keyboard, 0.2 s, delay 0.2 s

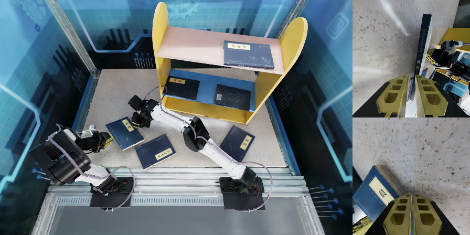R -231 837 429, -49 87 1, 87 49 -11, 0. L -342 789 330, 59 65 47, 46 -75 47, 12. Camera 849, 0 86 50, 100 1 0

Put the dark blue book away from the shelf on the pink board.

L> d1 r2 w2 i2 l2 z10
